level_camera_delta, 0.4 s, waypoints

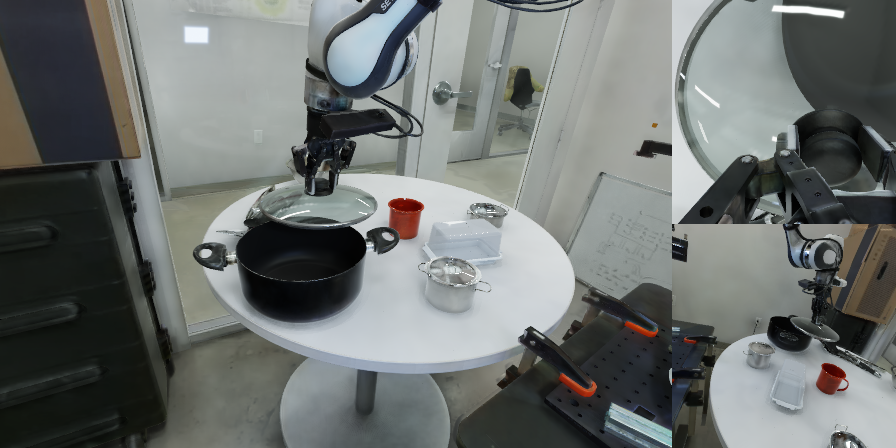R -24 264 694, -7 99 11, -83 0 -56, 43. Camera 446, 1 45 89, 100 -2 0

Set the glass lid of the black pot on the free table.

R504483496501499501460
